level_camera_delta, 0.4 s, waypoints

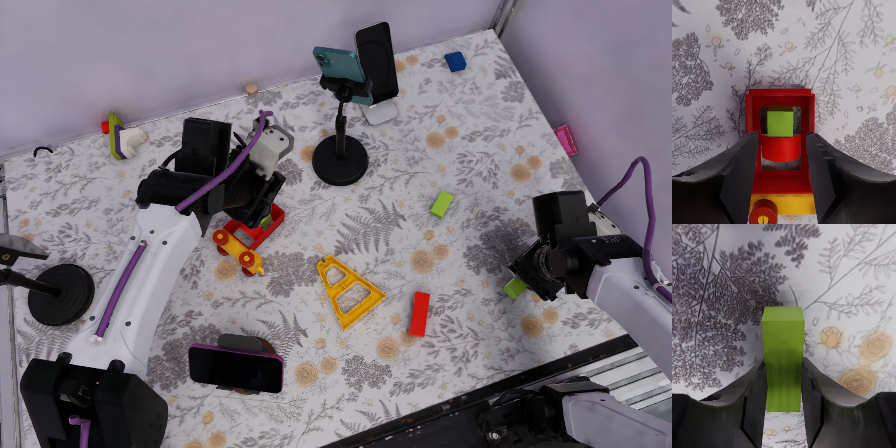R 334 745 176, 28 93 24, 66 -1 -75, 25. L -139 694 299, 36 83 44, 77 0 -63, 36. Camera 782, 0 94 35, 100 0 0

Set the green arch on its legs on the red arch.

R343451451502443501475 L500500500500500500499
